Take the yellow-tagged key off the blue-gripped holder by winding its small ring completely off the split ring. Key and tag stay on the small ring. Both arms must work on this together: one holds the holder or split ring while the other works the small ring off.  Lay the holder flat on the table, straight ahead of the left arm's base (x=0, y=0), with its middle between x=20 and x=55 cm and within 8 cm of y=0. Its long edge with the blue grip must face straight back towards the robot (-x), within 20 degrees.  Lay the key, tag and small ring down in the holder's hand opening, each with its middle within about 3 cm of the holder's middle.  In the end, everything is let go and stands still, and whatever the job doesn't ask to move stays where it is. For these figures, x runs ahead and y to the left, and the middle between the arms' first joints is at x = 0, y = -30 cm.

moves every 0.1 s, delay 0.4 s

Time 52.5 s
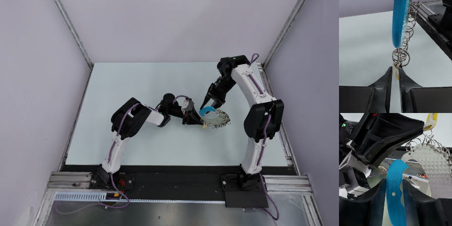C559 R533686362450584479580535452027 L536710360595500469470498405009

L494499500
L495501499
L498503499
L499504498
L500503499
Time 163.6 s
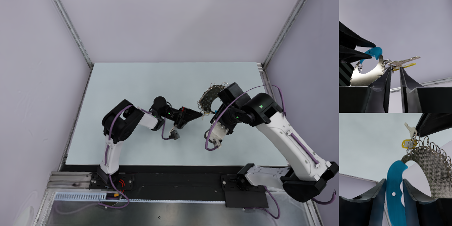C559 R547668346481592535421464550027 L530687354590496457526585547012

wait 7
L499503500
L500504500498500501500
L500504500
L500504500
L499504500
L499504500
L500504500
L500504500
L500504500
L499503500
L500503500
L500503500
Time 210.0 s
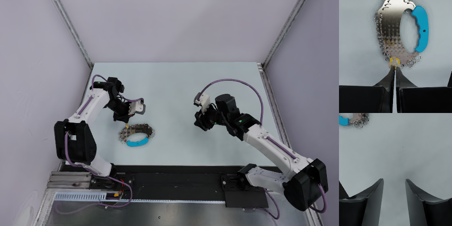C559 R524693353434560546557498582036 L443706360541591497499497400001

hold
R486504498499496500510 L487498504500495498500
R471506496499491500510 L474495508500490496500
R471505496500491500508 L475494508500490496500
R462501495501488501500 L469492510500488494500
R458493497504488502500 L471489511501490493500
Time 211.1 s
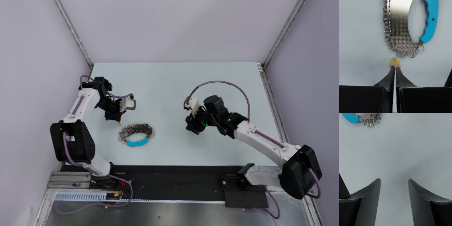C559 R514699351431563536546501589045 L431705363543590505516498401001

R457492495505487503500 L472489504502491492500
R462490497505489503500 L478490504501493492500
R458493495505487503500 L471490502502490492500
R458494494505487503500 L470490500502490491500
R462492495505488503500 L476491500502492491500
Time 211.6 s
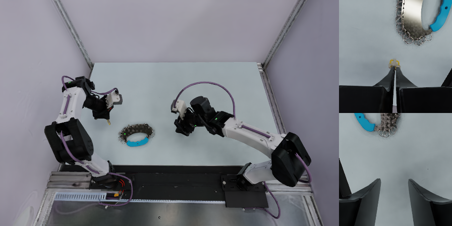C559 R501701349427563527535501594045 L419703364546588513531498405001

R459496493504487502500 L472489499503490492500
R459500492504487502500 L471489498504490492500
R464497494504489502500 L478490498503492492500
R462503491503488501500 L472489497504490492500
R462506490502487501500 L470489495504490492500
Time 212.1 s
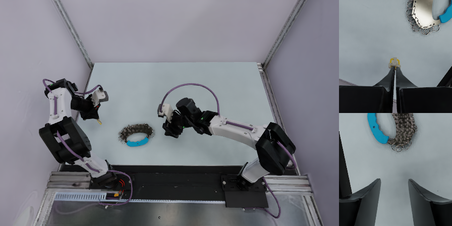C559 R488704347424563517523501597045 L406700364547585523546499411001

R466502493503489502500 L476490496504492492500
R464506491503487501500 L485492498504495494500
R462507490503487501500 L498495502503499494500
R464501493503488502500 L505496504502502495500
R464504492503487502500 L505496504502502495500
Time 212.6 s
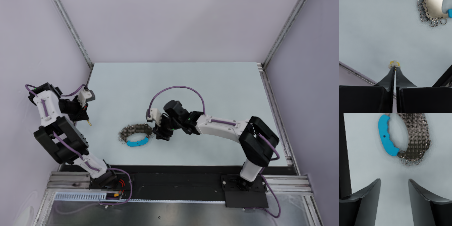C559 R476710344424564507511502599045 L394697361546582532559499419001

R468505492503488502500 L504496504502502496500
R466503494503488503500 L504496504502502496500
R474500493503490503500 L503496504502501496500
R478499493503491503500 L502498503501501497500
R480497495503491503500 L501499502
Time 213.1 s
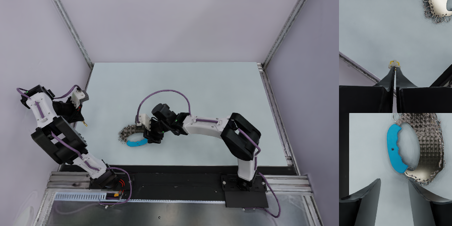C559 R465716342424565498500502600045 L390697360546581536562499422001

R478496496503492503500
R479497496503492503500
R483498494502493502500
R484498494502493502500
R484497494502493502500
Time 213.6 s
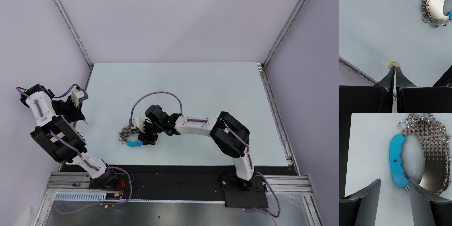C559 R458720341424565493492502600045 L392696361550579536561498421001

R485497494502493502500
R487497494502494502500
R490495494501495502500
R492494494501495501500
R492492495501496502500
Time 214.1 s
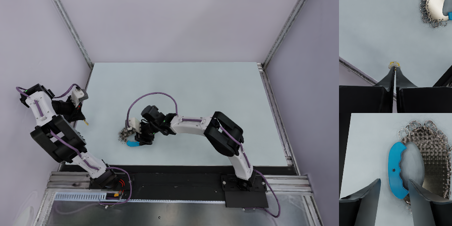C559 R454723341424565490488501599045 L392696361550579536561498420001

R492492495502496502500
R494494495501496501500
R494494495501497501500
R497496496
R501500497
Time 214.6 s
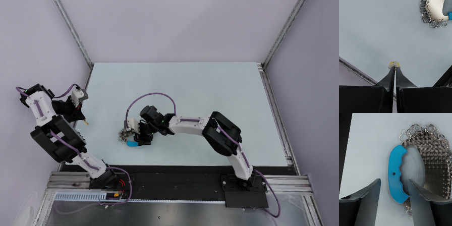C559 R452723341424564489486501599045 L392696361550579536561498420001

R503503499
R503502500
R502501500
hold
hold
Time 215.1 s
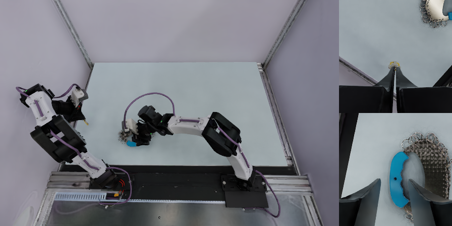C559 R450721340423563487483499598045 L392696361550579536561498420001

hold
R498508501
R496515502
R496515502
R494516502
R492513503
R490509503502499503500
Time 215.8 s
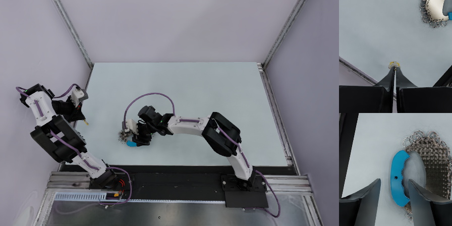C559 R451722339424564487483500598045 L392696361550579536561498420001

R491508503502499503500
R492506502502500503500
R491504502502500504500
R492504502502500504500
R493507502502500503500
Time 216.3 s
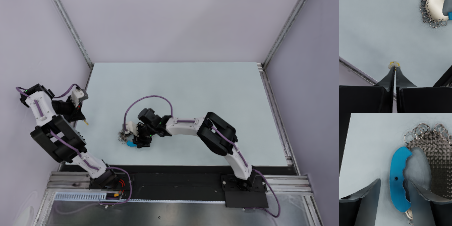C559 R451729340426565486483502598045 L392696361550579536561498420001

R495507501
R496506500
R497503500
R497501500
R497502500
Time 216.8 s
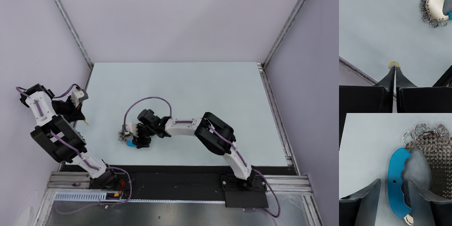C559 R449731340425565486482501598045 L392696361550579536561498420001

R497502500
R498502500
R500503499
R501504500
R502504500
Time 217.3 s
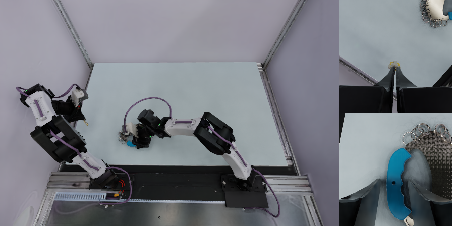C559 R449731340424564486482500598045 L392696361550579536561498420001

R501502501
hold
hold
hold
R501500501500500500460
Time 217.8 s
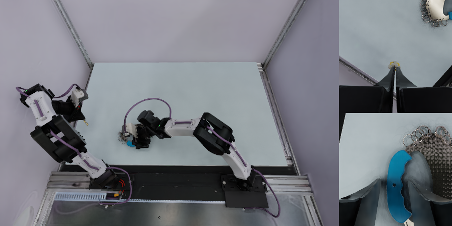C559 R448732340424563486482500598045 L391696361550579536561498420001

R501500501500500500460
R501500501500500500466
R501500500500500500474
R501500501500500500474
R501500500500500500474
hold
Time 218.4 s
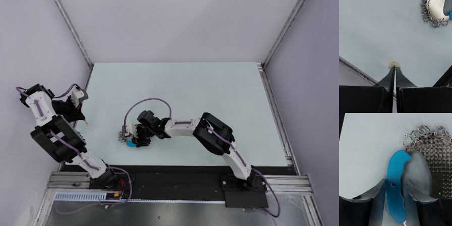C559 R448732340424563486482499598027 L391696361550579536561498420001

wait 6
R500491501
R500483502
R499475503
R499467504
R492465511496503500490
R483463518494506501490
R474461524492508503490
R471468529490510503490
R483484521490508501490
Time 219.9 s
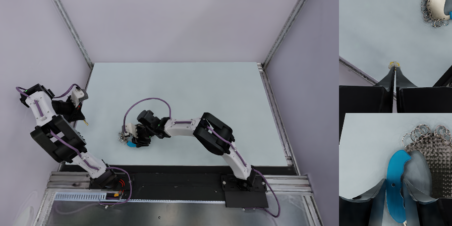C559 R449732340426565485482501598027 L391696361550579536561498420001

R488492517489507499490
R490491513489506499490
R484483514490505501490
R486480512493504503490
R489480511494504503490
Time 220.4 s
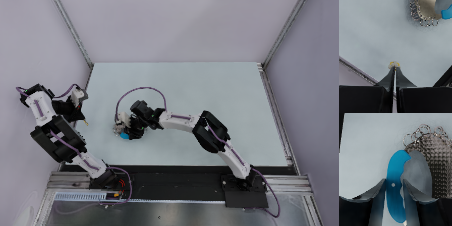C559 R441723347424563488491507599027 L391696361550579536561498420001

R491482510494503503490
R489483510495503503490
R488483511495503503490
R490483511495503503490
R490482511495503503490
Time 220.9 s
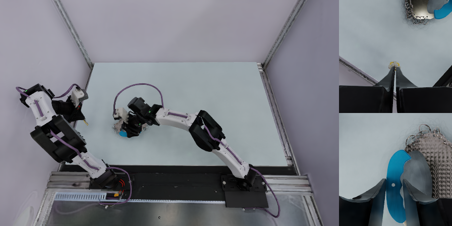C559 R438723350425565487497517599027 L391696361550579536561498420001

R492483510496502503490
R494484508497501503490
R495485506498501504490
R496485504499500504490
R495484504499500504490
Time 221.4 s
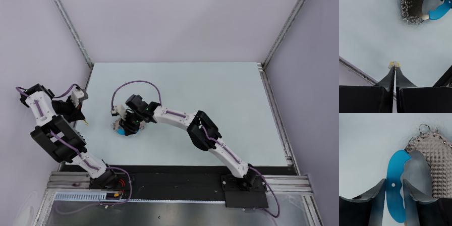C559 R435723353425564487501521598027 L391696361550579536561498420001

R495485504499500504490
R495484504499500504490
R495485504500500504490
R497489504500500503490
R499495503
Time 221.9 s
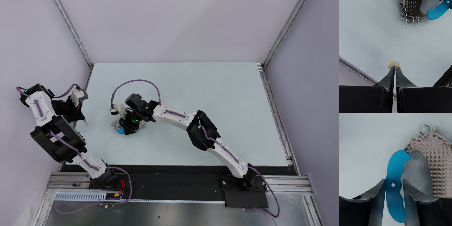C559 R435722354425565487502523597027 L391696361550579536561498420001

R499497501
hold
hold
hold
R500503499
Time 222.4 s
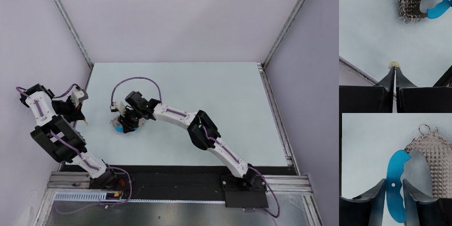C559 R434719355423562486502524597027 L391696361550579536561498420001

R500502499
R500502499
R500502499
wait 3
R500505500500499501490
R499511499499499502490
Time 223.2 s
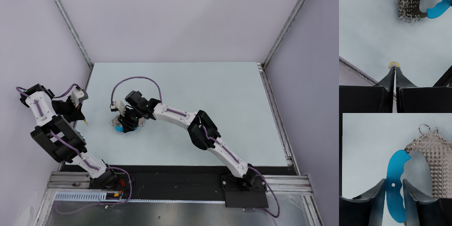C559 R434719355423562486502524597027 L391696361550579536561498420001

R498515498499498503490
R498520497498497504490
R498520495499498503490
R498517493501499503490
R497513491502499502490
R498511490
R502512486501501499490
R503513483
R503512481503501498490
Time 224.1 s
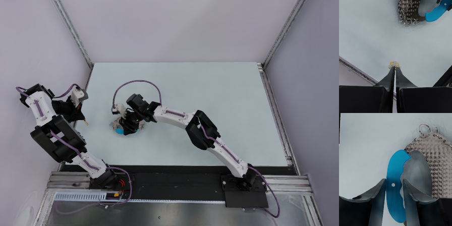C559 R433724354421559484499524597027 L391696361550579536561498420001

R504511478504501496490
R505512474505501495490
R505513473505501495490
R506512476503501495490
R508512479503501495490
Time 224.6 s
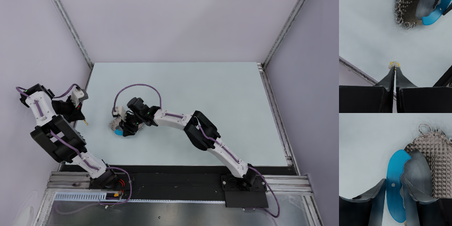C559 R432727353418556487498519598027 L391696361550579536561498420001

R509512481504501494490
R510512482504501494490
R510512481504501494490
R510512480504501494490
R510511480504501494490
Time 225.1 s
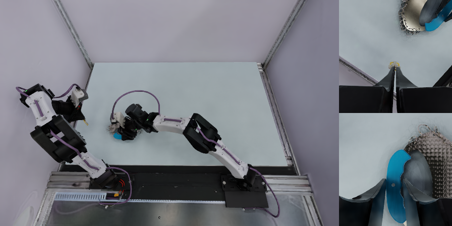C559 R430729349418557492498511599027 L391696361550579536561498420001

R510510482502501494490
R510509484500500494490
R511507486499500494490
R511506489498501495490
R511505489498501495490
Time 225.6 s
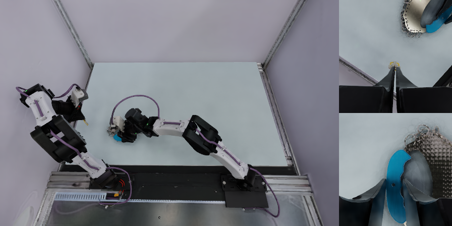C559 R430731347418558497498504600027 L391696361550579536561498420001

R511505489498501495490
R509504490498501495490
R507504493499501496490
R505504495499501497490
R505504497
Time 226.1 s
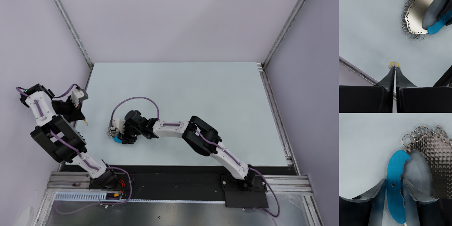C559 R431732345419559497498503600027 L391696361550579536561498420001

R503503499
R502503500
R502503500
R502503501
R502503501
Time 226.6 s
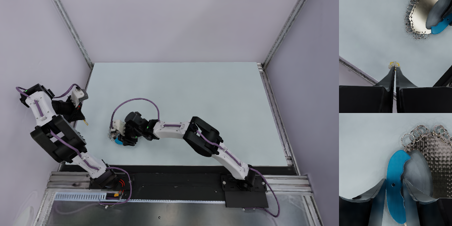C559 R432732343420560497499504600027 L391696361550579536561498420001

R502503500
R501503501
R501503500
R501503500
R501503500
R501503500
R501502501500500499515
R501501501500500499515
R501501501500500499514
R501501505
R501501506
R500501506
R500501506
R500501506
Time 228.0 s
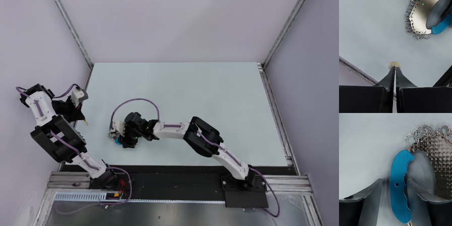C559 R432732341421561495498505600041 L391696361550579536561498420001

R500500506
R500500505
R499501503
R499501503
R499501502
R498501502
R498501502
R499501502
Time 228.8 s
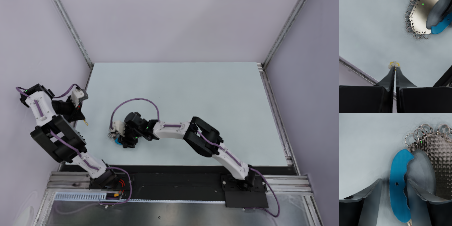C559 R432732341421561495498505600041 L391696361550579536561498420001

R498501502
R498501502
R498500502
R498500502
R498500501
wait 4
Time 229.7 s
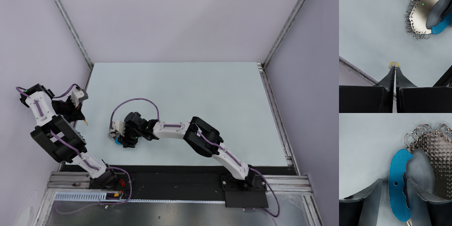C559 R433732342422562496498505600041 L391696361550579536561498420001

hold
R499496500
R499492500
R499488501
R499485502
R500473502
R500462502
R499451502
R498441503501500504500
R497443503502499505500
R496447502502499507500
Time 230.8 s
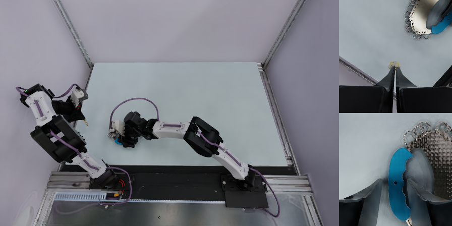C559 R433732342423564496499505600041 L391696361550579536561498420001

R497452502502499507500
R496454501502499508500
R495453502503499509500
R493452502503499509500
R493453502503499509500
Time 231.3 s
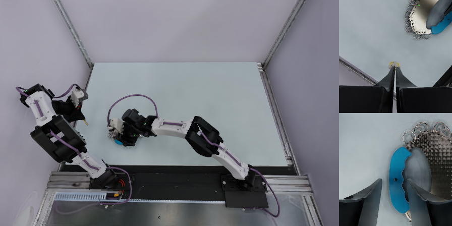C559 R434729342426567495499507600041 L391696361550579536561498420001

R494459501503499508500
R495470500502499507500
R497485499501499504500
R498500499
R499508500
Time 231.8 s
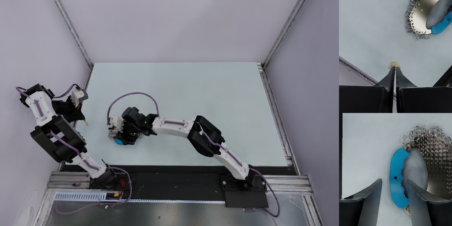C559 R434723343424565496500506600041 L391696361550579536561498420001

R499510500
R499509500
R499510500
R500510500
R501511500
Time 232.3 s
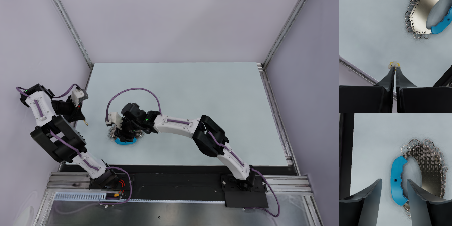C559 R433714343421561496498504600041 L391696361550579536561498420001

R502511499
R502511499
R502511499
R502511499
R502510499
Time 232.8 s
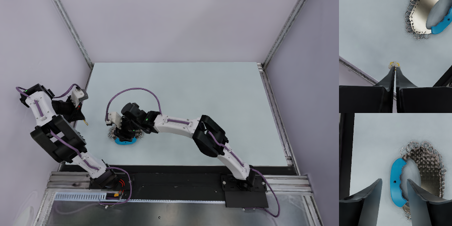C559 R432714343420560497498503600041 L391696361550579536561498420001

R502507499
R502503499
hold
hold
R500498500
R500498500
